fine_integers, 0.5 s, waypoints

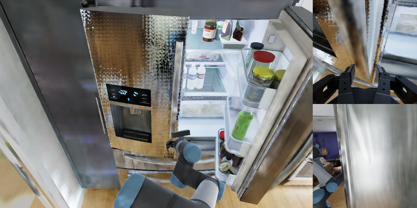R 465 42 220, 75 19 -63, 23 -97 -1, 40. Camera -268 146 1106, 77 0 -64, 0 -100 0
46536,4220,22027,-27275,-3148,-12889,4016

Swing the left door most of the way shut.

49183,2886,22347,-26992,-3984,-12854,4020
